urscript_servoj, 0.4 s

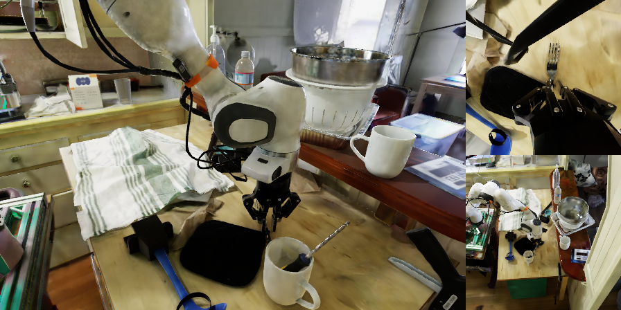R joints -15 29 -2 -112 0 142 91, 594 -176 19, 0 0 -100, 95 -30 0, 23. Camera 285 -588 467, 40 79 -46, 90 -43 4
servoj([-0.2628, 0.5116, -0.0273, -1.9520, -0.0007, 2.4738, 1.5829])
rq_move(188)

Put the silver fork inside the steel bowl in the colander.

servoj([-0.2594, 0.5016, -0.0280, -1.9665, 0.0010, 2.4781, 1.5814])
rq_move(254)
